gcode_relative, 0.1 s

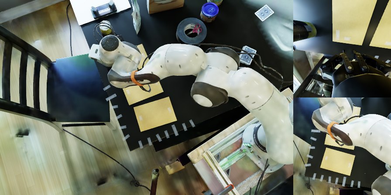R 685 397 39, 14 11 -98, -99 5 -13, 31. Camera 152 485 1383, 22 -12 -97, -54 -84 -1

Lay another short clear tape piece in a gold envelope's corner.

G91 G1 X-11.7 Y12.1 Z-1.4 A-0.8 B1.1 C0.8 S31.2
